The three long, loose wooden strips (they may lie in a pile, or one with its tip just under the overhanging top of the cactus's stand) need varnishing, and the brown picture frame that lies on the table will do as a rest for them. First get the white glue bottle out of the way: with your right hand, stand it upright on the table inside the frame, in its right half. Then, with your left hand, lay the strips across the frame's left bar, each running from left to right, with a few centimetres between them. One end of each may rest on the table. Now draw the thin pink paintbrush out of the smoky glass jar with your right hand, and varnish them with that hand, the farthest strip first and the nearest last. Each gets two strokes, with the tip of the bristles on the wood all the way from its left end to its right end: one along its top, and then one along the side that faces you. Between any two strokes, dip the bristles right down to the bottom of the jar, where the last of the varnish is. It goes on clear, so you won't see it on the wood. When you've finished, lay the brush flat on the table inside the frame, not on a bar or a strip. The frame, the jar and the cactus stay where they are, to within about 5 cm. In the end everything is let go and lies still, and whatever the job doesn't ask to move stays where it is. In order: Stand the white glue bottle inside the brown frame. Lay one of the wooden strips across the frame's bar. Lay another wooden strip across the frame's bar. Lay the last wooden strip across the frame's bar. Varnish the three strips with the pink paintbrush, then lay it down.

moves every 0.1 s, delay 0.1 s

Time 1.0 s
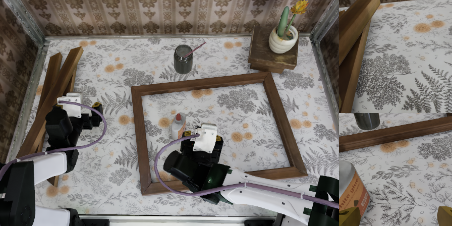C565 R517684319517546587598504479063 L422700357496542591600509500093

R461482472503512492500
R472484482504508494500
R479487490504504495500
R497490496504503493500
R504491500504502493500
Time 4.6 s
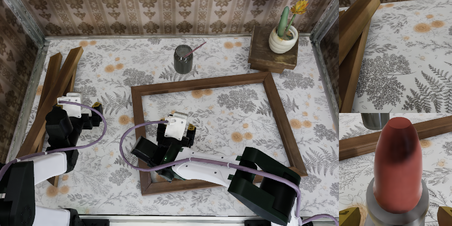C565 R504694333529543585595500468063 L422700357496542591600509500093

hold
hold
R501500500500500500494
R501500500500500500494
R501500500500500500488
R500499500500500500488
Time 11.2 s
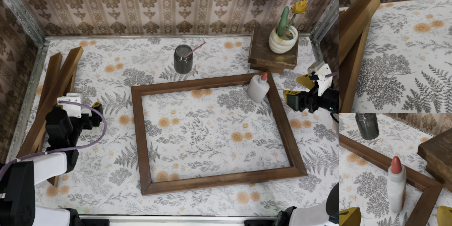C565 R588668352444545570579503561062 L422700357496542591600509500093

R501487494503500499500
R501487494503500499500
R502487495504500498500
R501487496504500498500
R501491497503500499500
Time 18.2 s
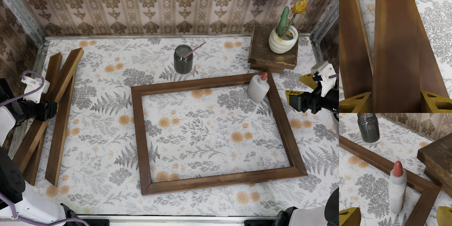C565 R588665350444543571579500562062 L393703354513582556597502475035

L565448487506521504490
L576459486507525504490
L582474482506526502490
L584485478503527501490
L585487482503527500490
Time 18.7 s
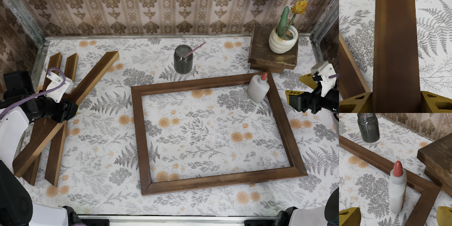C565 R588665350444543571579500562062 L420694347526583549586503448035

L584484488505527500490
L584481494506527499490
L584481497506527499490
L583482504505527499490
L584483512505527498490
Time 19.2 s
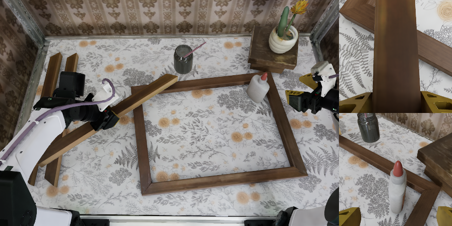C565 R588665350444543571579500562062 L456696338542585531559501419035

L580483519504525498490
L577483519504524497490
L570482519503521497490
L564482518502519496490
L558483516502517496490
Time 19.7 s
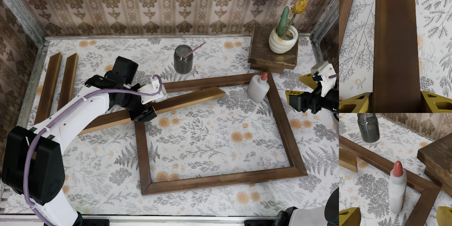C565 R588665350444543571579500562062 L489698344549586514527500404035

L554484515501516496490
L547492516504513495490
L542498519506511493490
L529509513506507493490
L523514514506505493490
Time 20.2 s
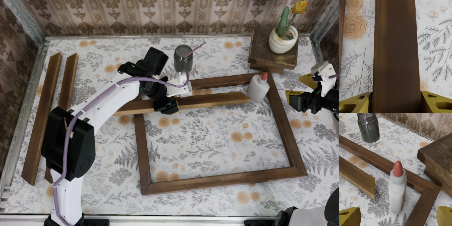C565 R588665350444543571579500562062 L503703349550586507514500401035

L516511510506503493490
L512512505504503494490
L508508501502503495490
L505507499501502497490
L504504498
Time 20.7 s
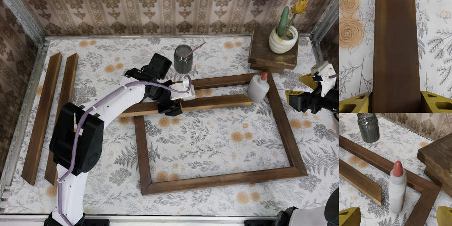C565 R588665350444543571579500562062 L507710351554584508511502401035

L502502497
L502501497
L502501497
L502501497
L502501497
L502501497
L501501497
L501501497
L501501497
L501501497
L501501497
L501501498
L501501497500501500520
L501501497500501500520
L501501498500501500518
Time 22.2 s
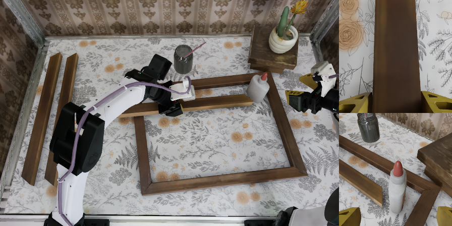C565 R588665350444543571579500562062 L507711351554584508511502401045

L502496501
L501494503
L501494504
L491470501499496500500
L482446499497492501500
L461435508502481498500
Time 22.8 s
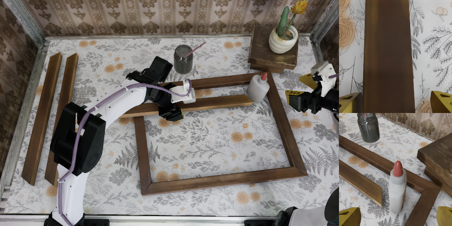C565 R588665350444543571579500562062 L507711349553584506510501400054

L442429519508470495500
L416447515507462496500
L403471511504458498500
L401490504501457499500
L402495502501457500500
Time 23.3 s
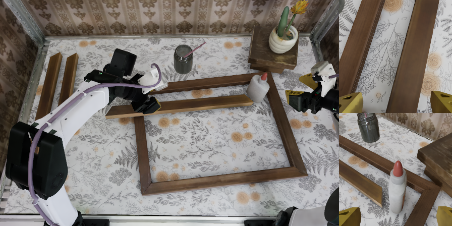C565 R588665350444543571579500562062 L482695351551582526542502410054

L404490504504457500500
L404484506506457500500
L403483506506457500500
L402485504506457500500
L402488501505457500500
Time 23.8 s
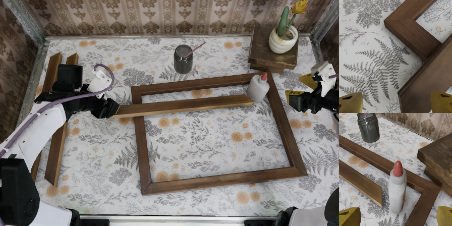C565 R588665350444543571579500562062 L445695352533582547581501442054

L401489499505456500500
L407488499505459500500
L413488498505462501500
L436488498504472502500
L456489498504480502500
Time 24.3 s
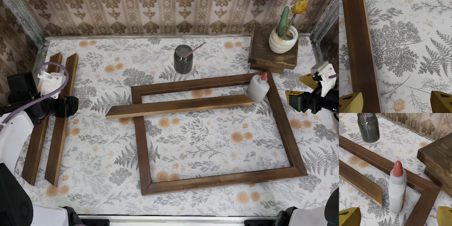C565 R588665350444543571579500562062 L409694353508581558599500487054

L475490500503488502500
L484490502504491503500
L486490502503492503500
L487490502503493503500
L487490501503493503500
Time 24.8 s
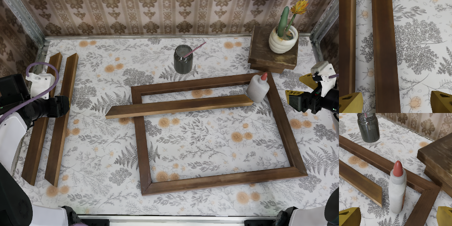C565 R588665350444543571579500562062 L404694352503581559600500495054

L487490501503493503500
L489490502503494502500
L492491502503496502500
L496491501503498502500
L498493501
